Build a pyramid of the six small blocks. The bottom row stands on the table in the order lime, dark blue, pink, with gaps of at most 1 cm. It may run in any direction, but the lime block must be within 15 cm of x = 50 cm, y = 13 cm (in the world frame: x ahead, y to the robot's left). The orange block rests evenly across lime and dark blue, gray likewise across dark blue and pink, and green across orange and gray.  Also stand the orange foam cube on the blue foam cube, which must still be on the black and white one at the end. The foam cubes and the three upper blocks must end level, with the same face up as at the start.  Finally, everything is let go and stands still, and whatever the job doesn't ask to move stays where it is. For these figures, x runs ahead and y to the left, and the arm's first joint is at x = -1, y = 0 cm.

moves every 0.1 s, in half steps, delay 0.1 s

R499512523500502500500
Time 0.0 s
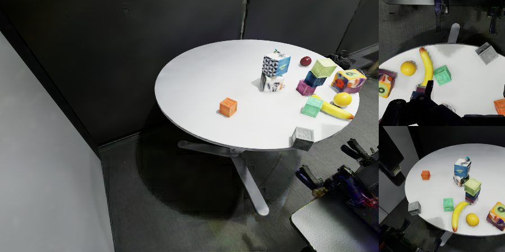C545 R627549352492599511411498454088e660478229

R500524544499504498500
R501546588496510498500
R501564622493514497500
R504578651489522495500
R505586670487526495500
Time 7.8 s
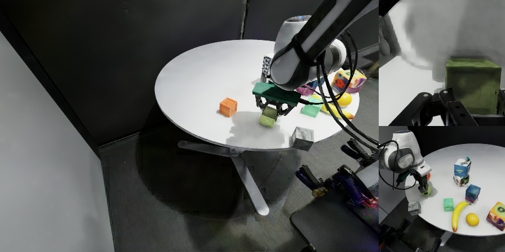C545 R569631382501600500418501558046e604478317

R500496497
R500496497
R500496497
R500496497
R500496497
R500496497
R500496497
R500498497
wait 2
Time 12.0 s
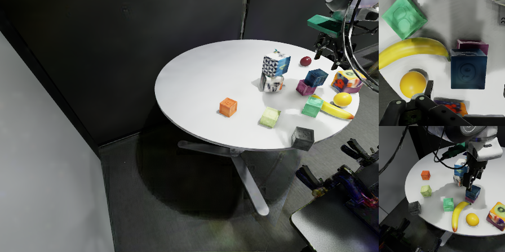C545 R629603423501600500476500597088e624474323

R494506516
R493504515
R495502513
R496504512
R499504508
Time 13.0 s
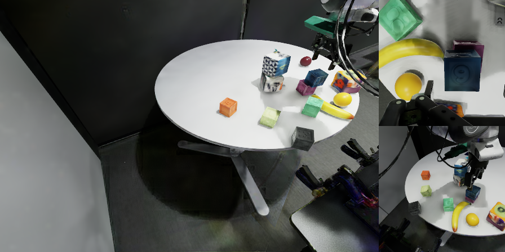C545 R628604425501600499476501597088e623476325

hold
hold
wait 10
R498528497
R498558497
R499580498500498500500
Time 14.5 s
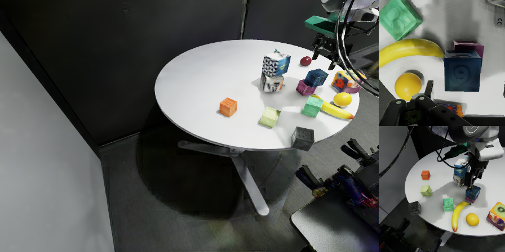C545 R628605425500600499476501597088e622476325

R501594504
R503584510
R505570514
R506546515
R506528518507500500500
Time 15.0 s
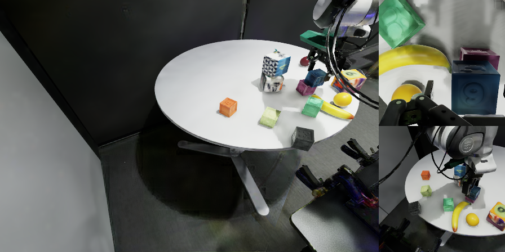C545 R627616423501600497475503597088e620480330

R506516518507500500500
R506514518
R503514515504500499460
R505514514504500499460
R504514512503500500460
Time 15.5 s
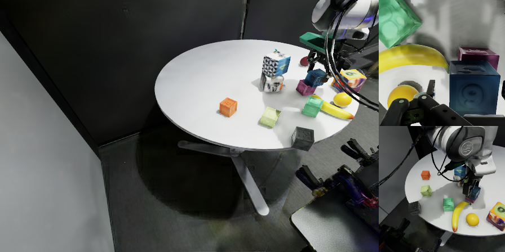C545 R627618424501600499475501597080e620481330

R504514509502498499460
R502510506500498500460
R501504504500500500460
R501486502500500500460
R500470500500500500460
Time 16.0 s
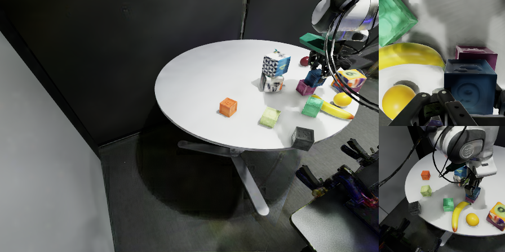C545 R628619425500600500475500597049e620482331

R484462492500500500460
R467456482499500498460
R430466454497486500490
R399478430496472498490
R371496405496448498490
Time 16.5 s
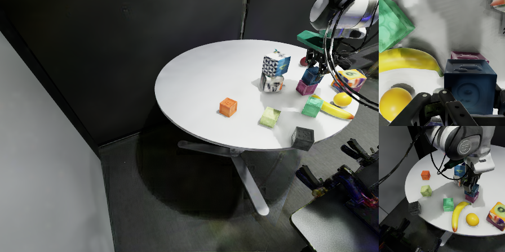C545 R622616425500600501471499596047e619481330

R362508392498430497490
R365518389500418497490
R373524389500414497490
R386530394500426497490
R397536399500440497490
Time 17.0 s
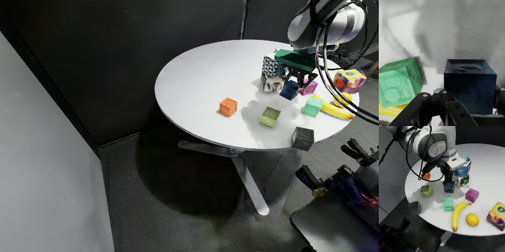C545 R594622409499600499432500574047e613479325

R423534415502462496490
R444534432502480496490
R471528452502490496490
R487522468502496496490
R499510481
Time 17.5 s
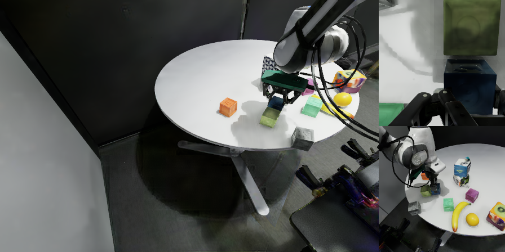C545 R578630395499600499418500558047e608480323

R504502488
R506496491
R505494489
R505494489
R505494489
R505492489
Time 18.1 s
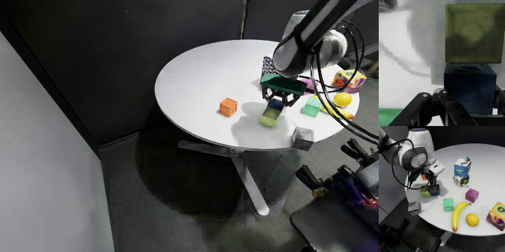C545 R578631395499600500418500557047e607481323

R506492491
R506492491
R505492494
R504492499
R502494503
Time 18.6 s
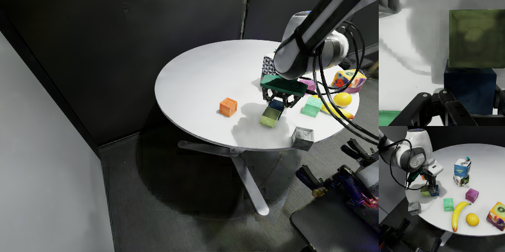C545 R578631393501600500418501558047e607480322

R501494504
hold
hold
hold
hold
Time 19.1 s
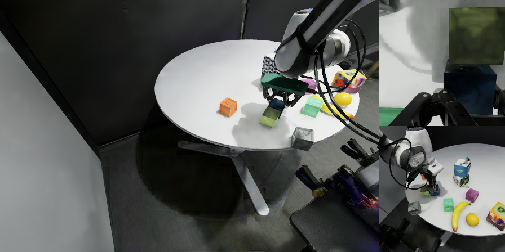C545 R578630393501600501418500558047e607480322

R496504501
R494504502
R494508502
R494512502
R494514502
R494518502
R494518502498500501540
R494518502498500501540
R493516505498500501540
R493516505500500500533
R493496505500500500524
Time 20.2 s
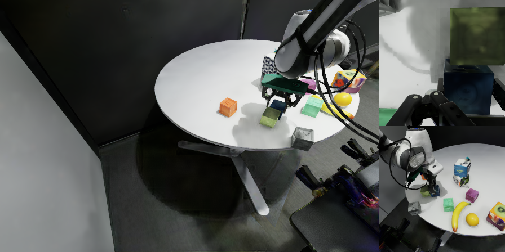C545 R578631393501600500418500558068e607480322

R493476505500500500515
R507440517500496500507
R526406526500492500500
R564386548498474501500
R595380565498456501500
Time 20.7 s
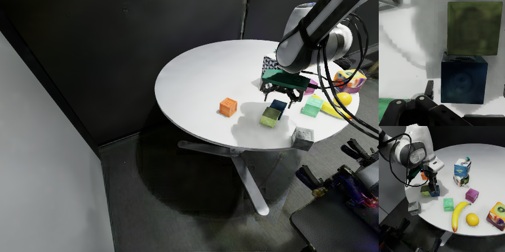C545 R580625396501600501417500556088e610478320

R624398581496438501500
R640418590497426500500
R643446595497418500500
R640466597497414500500
R629496595497418500500
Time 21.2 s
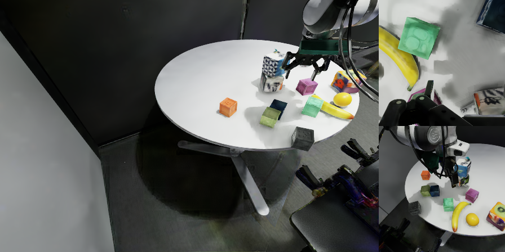C545 R603608412501600502402500521088e622472319

R617520596497424500500
R584548578496442501500
R556566561496456501500
R522566541496470501500
R501556529498480501500
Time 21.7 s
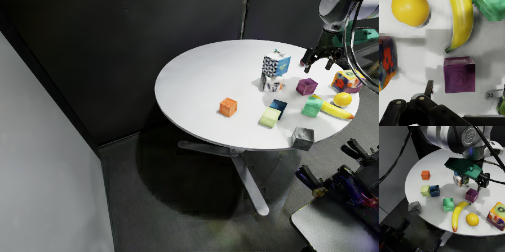C545 R624612424501600501401501484088e628477328

R492536523500488503500
R491518521502492503500
R495508521502494503500
R497502520502494503500
R497502517502494503500
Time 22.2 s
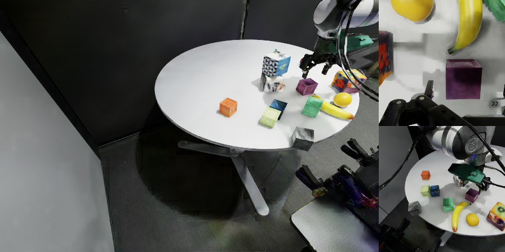C545 R624617426502600499402501480088e628481332

R497504517502494503500
R498506514
R497506510
R496506505
R497502502
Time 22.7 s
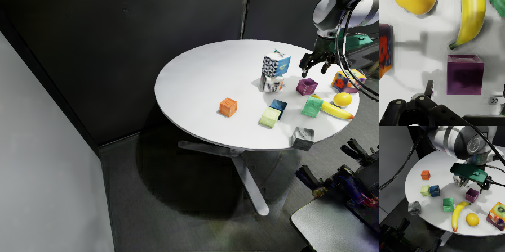C545 R624617428501600500403501477088e628481333

hold
hold
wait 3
R499528498
R500558500500502500500
R500578500
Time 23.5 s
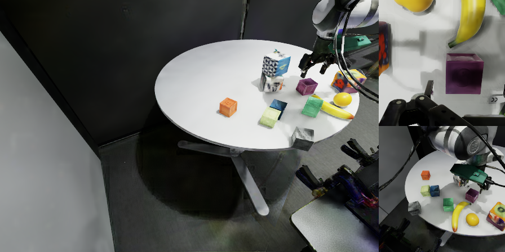C545 R623619428500600501403500478088e628483334

R502588499
R503572500
R501554504
R500528507
R499512508
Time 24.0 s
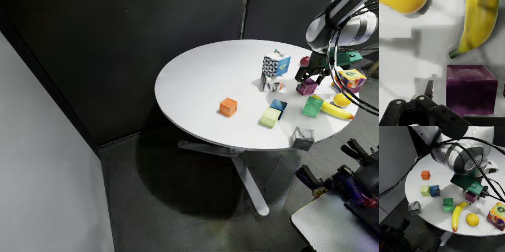C545 R624632427500600500402500478088e627488339

R500502507
R501500504
R500502503500500500460
R500502500500500500460
R500502500500500500460
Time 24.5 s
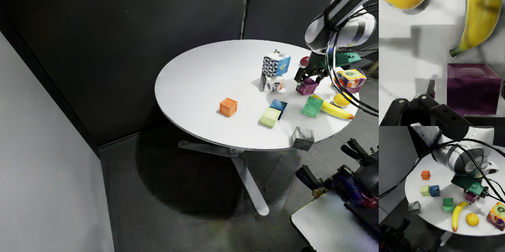C545 R624632428500600501402500478080e627489340

R500504500500500500460
R500504500500500500460
R500502500500500500460
R500484500500502500460
R500468500500502500460
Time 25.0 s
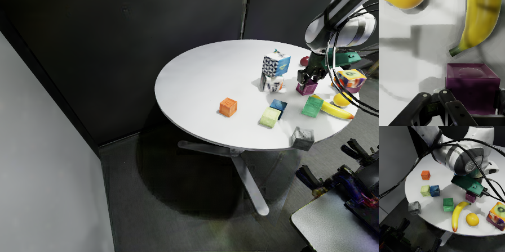C545 R624632428500600501402500478047e627489340

R501430487500504500460
R504394470497508500460
R504370426497528500490
R506356383496546498490
R485378358496558498490
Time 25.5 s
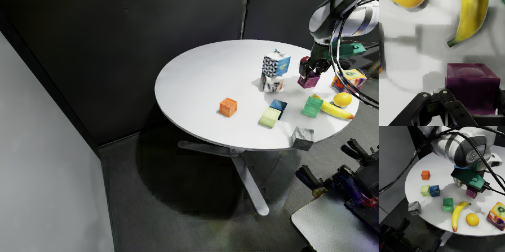C545 R623621428499600503401499484047e627484335

R463402347494562499490
R424446372493568497490
R397480404495572496490
R379522443495576496490
R371552474497578495490
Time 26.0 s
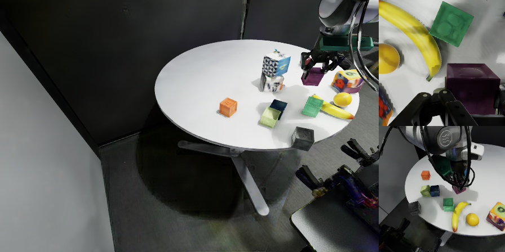C545 R611609411498600501403498524047e625472320

R385582486498566494490
R397604492499554496490
R425602492499536496490
R449592490499524496490
R471564491499514496490
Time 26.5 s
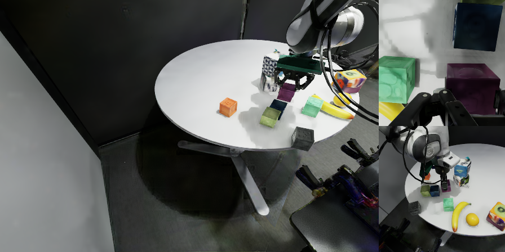C545 R590623406499600500415499553047e614478324

R483540493500510497490
R490516497502508499490
R492502499502508499490
R494496499502508499490
R494494499502506499490
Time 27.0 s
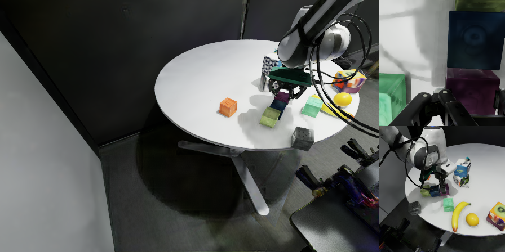C545 R587631405500600500417500555047e610483328

R496496498502506499490
R495496496500506497490
R497496495
R499496496
R504496499
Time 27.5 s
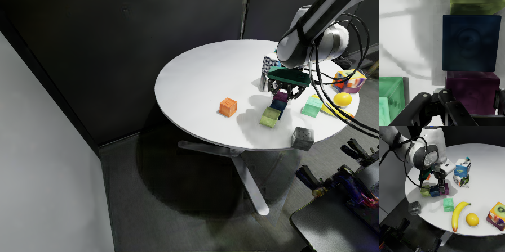C545 R586631405500600500418500557047e610483327

R507496500
R507498500
R506498498
R503498498
R502498496
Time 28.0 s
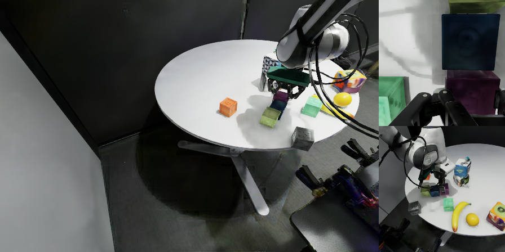C545 R587631405501600501419500558047e609483327

R502498496
R502498496
R502498496
R502498496
R502498496
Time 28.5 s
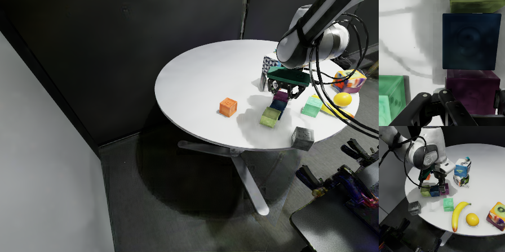C545 R587631405501600501418501558047e609483327

R502498496
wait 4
R498498501
R497500502
R497506502
R497510502
R497512502
R497514502
R497514502501500502540
R497514502501500502540
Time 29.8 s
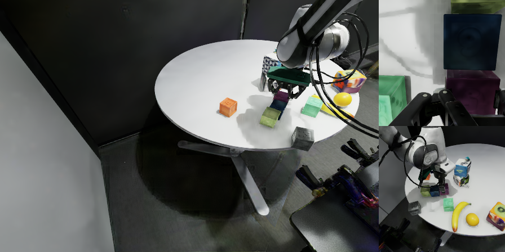C545 R587631405501600500418501558047e609483327

R497514502501500502540
R495514503501500502533
R495492503501500502524
R496472505501500502516
R496444505501500502507
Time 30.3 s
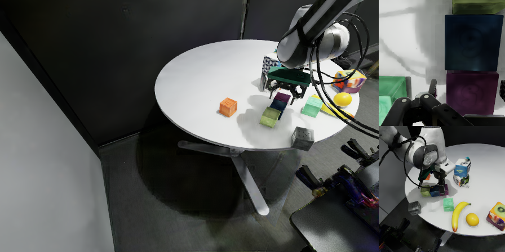C545 R587631405501600500418501558084e610482326

R495418503
R472418498
R447428491498504501500
R400448483498508501500
R365464483499510498500
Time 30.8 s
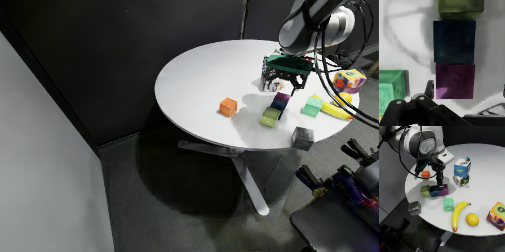C545 R582619405500600501419499559088e611478322

R338476485499512498500
R324484490500514497500
R324496497499516496500
R327508502499516496500
R355520510498512497500
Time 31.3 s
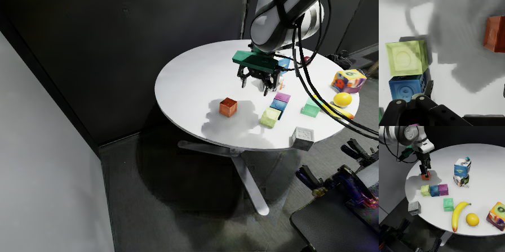C545 R552613400499600501424499565088e603479317

R380526514498508497500
R417532517
R442532519
R466526517
R479520512
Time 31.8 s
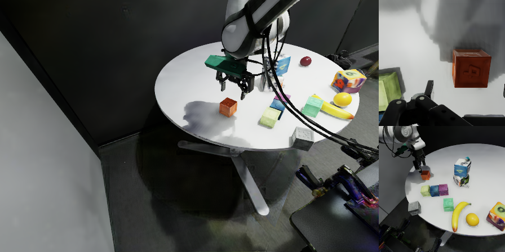C545 R534615399500600500427500568088e594486318

R484512509
R487508506
R489508505
R489508505
R491508504
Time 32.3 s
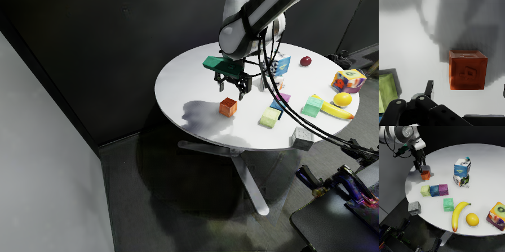C545 R533616400501600500427500569088e593488319

R492508503
R494506502
hold
hold
hold
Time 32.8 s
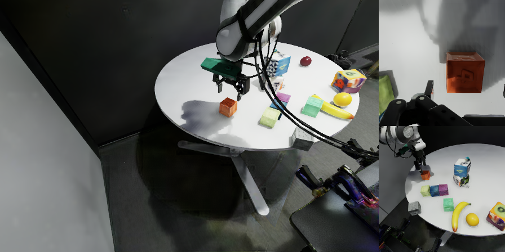C545 R531617401501600500427501568088e592489320

R502496499
R503498498
R503498498
R503498498
R500498497
R500498497
R500498497
R500498497
R502498499
R503498498
R503498498
R503498498
R502498499
R502528499
R502558499
R500578500501502502500
R496592505
